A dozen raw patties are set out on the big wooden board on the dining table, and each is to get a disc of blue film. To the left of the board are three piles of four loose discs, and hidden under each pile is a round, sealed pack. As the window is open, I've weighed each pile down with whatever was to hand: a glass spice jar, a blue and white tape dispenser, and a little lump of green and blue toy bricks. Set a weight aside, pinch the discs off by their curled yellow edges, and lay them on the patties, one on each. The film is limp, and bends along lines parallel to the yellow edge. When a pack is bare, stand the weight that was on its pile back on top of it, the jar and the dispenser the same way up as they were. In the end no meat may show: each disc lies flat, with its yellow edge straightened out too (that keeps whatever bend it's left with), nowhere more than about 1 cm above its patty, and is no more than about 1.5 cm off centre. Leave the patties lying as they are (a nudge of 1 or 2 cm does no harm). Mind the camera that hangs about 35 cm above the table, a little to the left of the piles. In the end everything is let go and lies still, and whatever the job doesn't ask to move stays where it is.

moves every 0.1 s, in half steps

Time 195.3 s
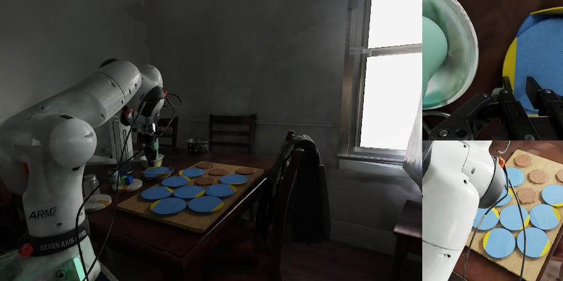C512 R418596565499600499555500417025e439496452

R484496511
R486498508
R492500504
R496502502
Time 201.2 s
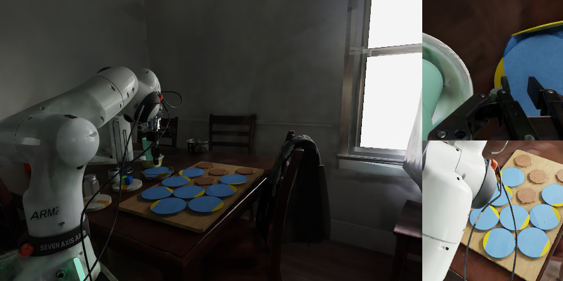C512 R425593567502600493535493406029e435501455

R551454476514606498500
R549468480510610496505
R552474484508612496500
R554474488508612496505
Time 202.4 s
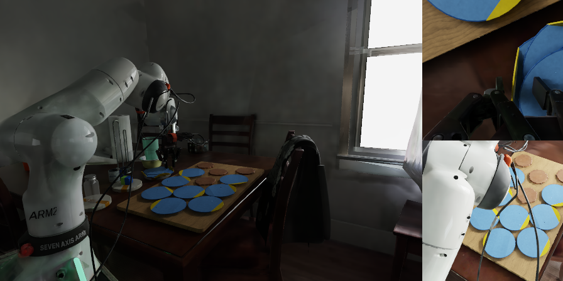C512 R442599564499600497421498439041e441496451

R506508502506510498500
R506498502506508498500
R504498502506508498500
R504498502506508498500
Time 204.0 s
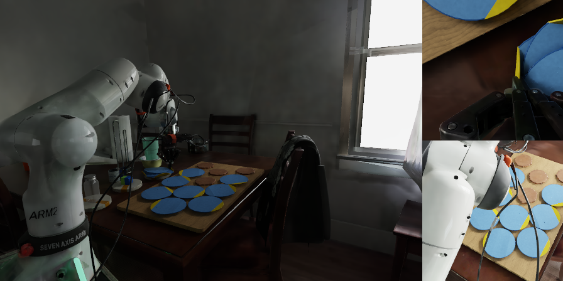C512 R442599565499600499419498441002e441496452

R506490498
R506490494
R506492492
R504492494
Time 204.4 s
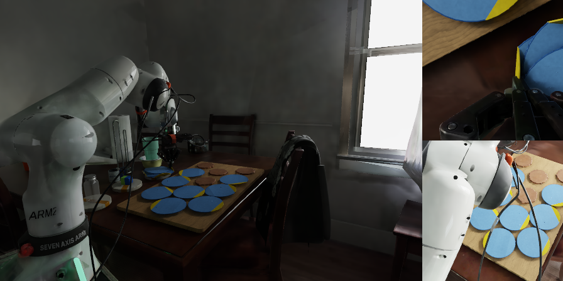C512 R443599565499600501418500443002e442494451

R504494496
R502496498
hold
hold
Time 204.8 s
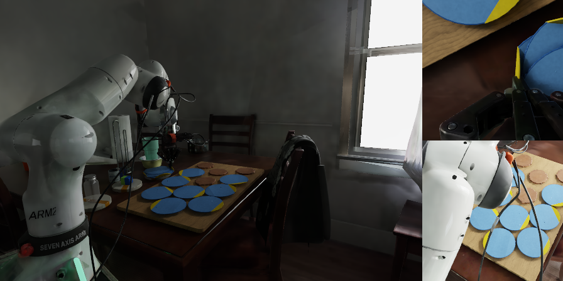C512 R443598564500600500418500442002e442493450

hold
hold
R504502498498506500498
R504502496498514500498
R508502488498524500498
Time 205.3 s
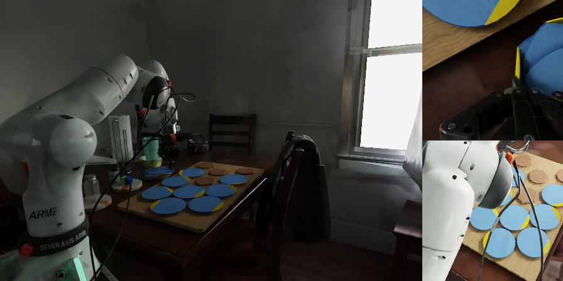C512 R443598564500600500416500445002e442493450

R509500482500534500498
R509500476500540500498
R507496474500544502498
R503496470500548502498
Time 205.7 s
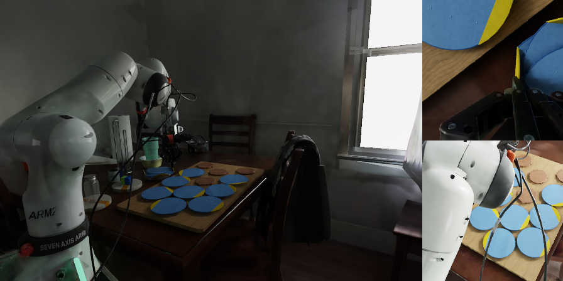C512 R446599561502600500407501462002e443491449

R499494470500548504498
R495494468500550504498
R493494468502550504498
R491494468502548504498
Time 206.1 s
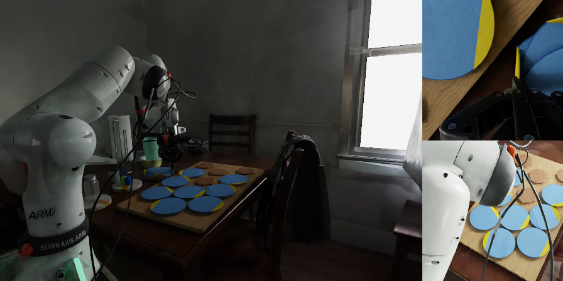C512 R447599557502600500401502486002e443486447

R489494468502546506498
R487494472500540506498
R487494476500532506498
R486494486500522506498
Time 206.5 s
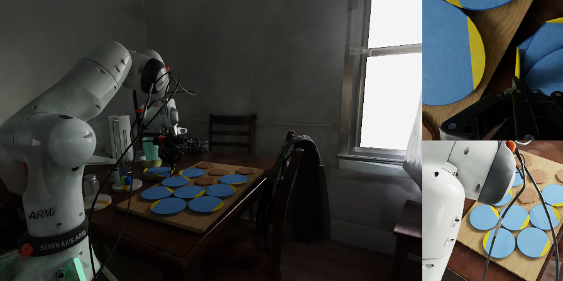C512 R447599554502600499400502504002e443483445

R486496492502512506498
R486496498502508506498
R486496500502504506498
R486496500500504506498
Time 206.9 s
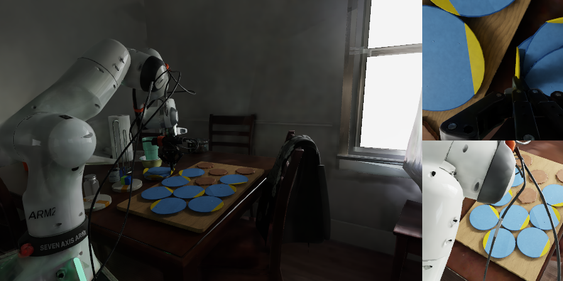C512 R447599553502600500400502508002e443482444

R486496502500502506498
R488496502
R492498502
R494498502
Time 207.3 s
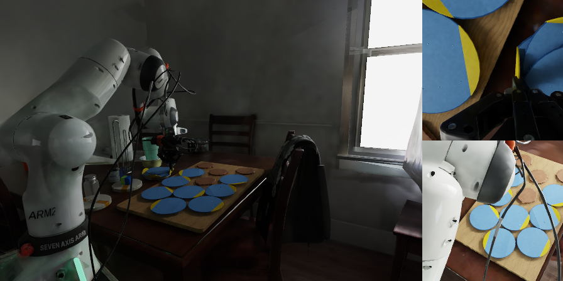C512 R446598553500600500400500509002e442481444

R496500502
hold
hold
hold
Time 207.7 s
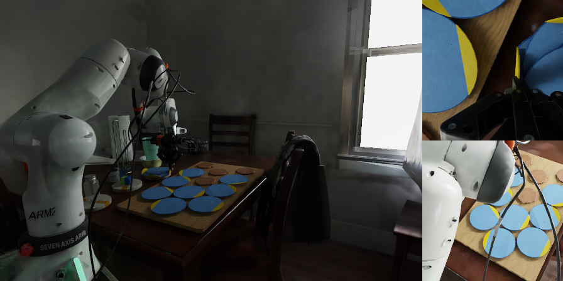C512 R445598553500600500400500509002e442481444

hold
hold
hold
R502500496500510500498
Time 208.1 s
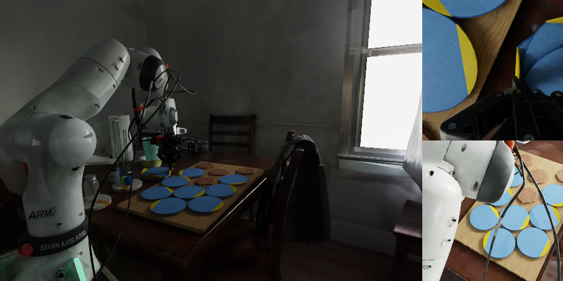C512 R445598553500600500400500508002e442481444

R502500490500518500498
R499500482500532500498
R495498474500544498498
R491498468500552498498
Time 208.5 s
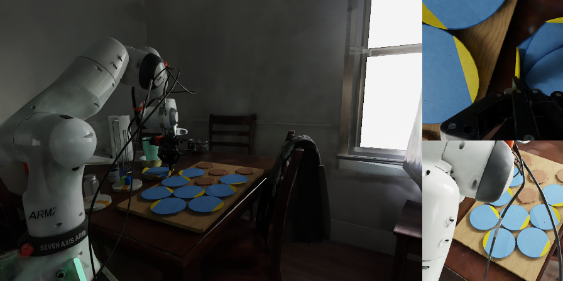C512 R446599551499600500402499522002e442480444

R487496464500556498498
R483496465500558498498
R481496463500558498498
R479496465500558498498
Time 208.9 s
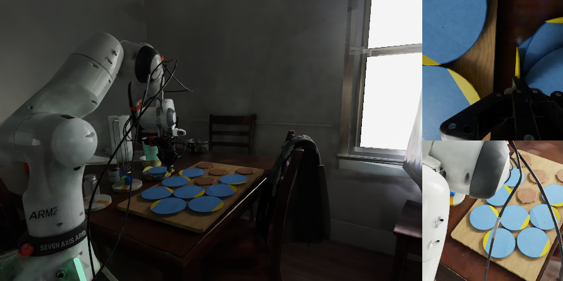C512 R444598547500600500412499547002e439476442

R477498465500558498498
R475498465500556500498
R473498467498556500498
R471498469498556500498
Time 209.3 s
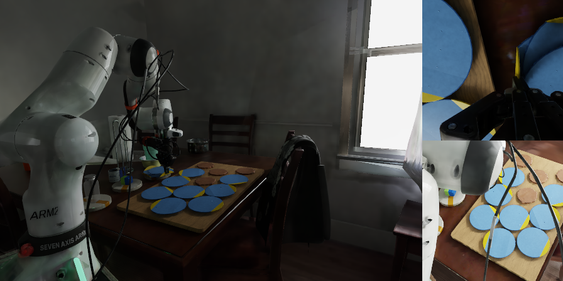C512 R442598543499600500427499568002e437472440

R469498471498558498498
R465498473500558498498
R463498475500558498498
R463500477500556500498
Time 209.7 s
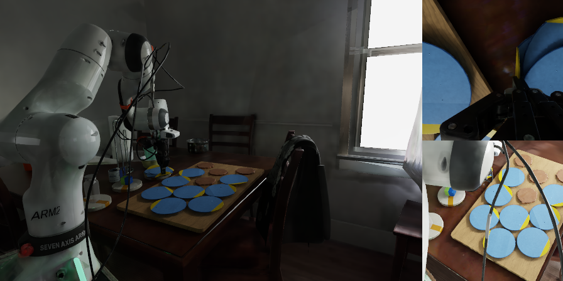C512 R438598540500600500449500586002e433469439

R463500479500556500498
R463500481500556500498
R461500483498556500498
R460500485498556500498
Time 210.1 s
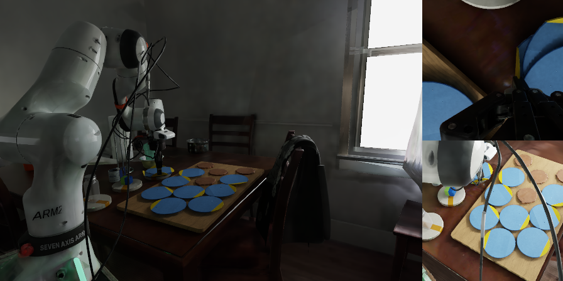C512 R434598538500600500473500596002e430467438

R460500487498556500498
R464502489500548500498
R468504491500542500498
R476504491498528500498
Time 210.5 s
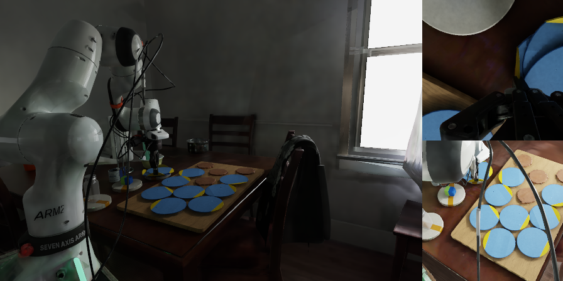C512 R430598538500600501495499600002e427466438

R484504493498518500498
R488504494498510500534
R490504494498506500534
R490504494498506500530
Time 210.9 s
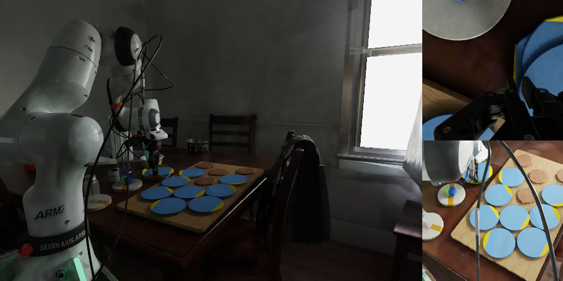C512 R430598538500600501500499600020e426466438

R488504494498504500520
R488504494498504500510
R490504494
R494502496
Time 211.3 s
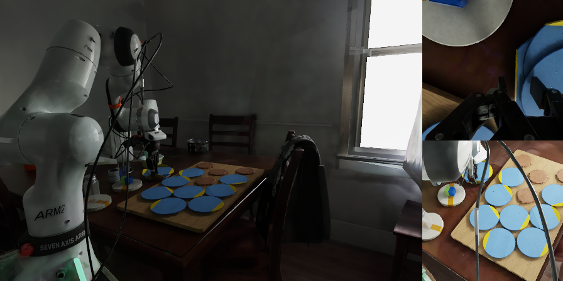C512 R428598537500600500502500600035e426466438

hold
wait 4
R502480500500496500500
R502460500500494500500
R504458498500466500500
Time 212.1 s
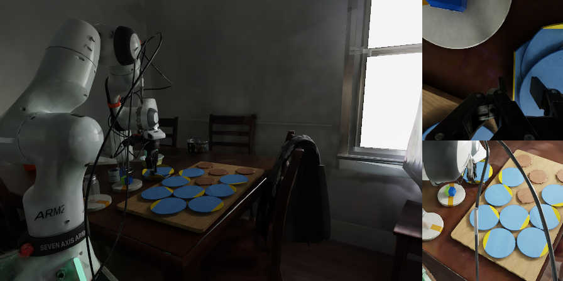C512 R427596538500600501500499600035e426466438

R506462496498440498500
R508474492498416498500
R508488492498404498500
R508496492498398498500
